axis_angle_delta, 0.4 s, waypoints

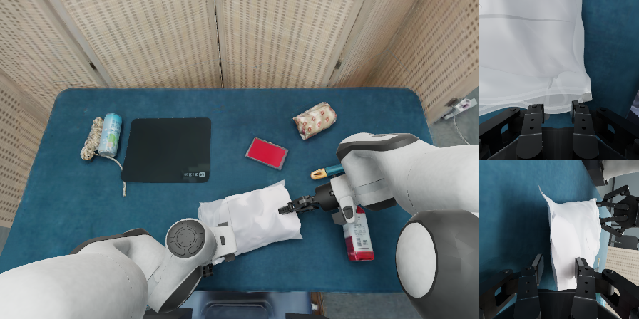R 378 -131 47, -24 83 -50, -13 48 87, 37. L 253 97 21, -1 0 -100, -96 -27 1, 27. Camera 199 -6 854, 39 2 -92, 4 -100 -1

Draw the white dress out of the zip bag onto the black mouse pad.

right position: 0.0 0.0 0.2; rotation: -0.56 -0.80 -0.21 0.3; gripper: 0.0
left position: 0.0 0.0 0.0; rotation: 0.58 -0.58 -0.57 0.1; gripper: 0.0
